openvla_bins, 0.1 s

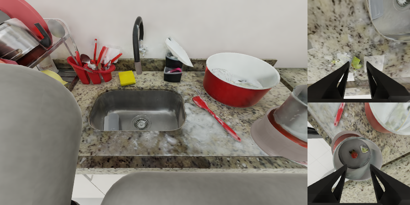R 514 -31 403, -11 66 75, 55 -59 60, 59. L -318 133 516, 1 63 78, 100 7 -7, 43. Base. Camera 476, 0 -71 -71

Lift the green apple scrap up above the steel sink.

128 128 128 128 128 128 170 127 128 128 128 127 128 120 128 128 128
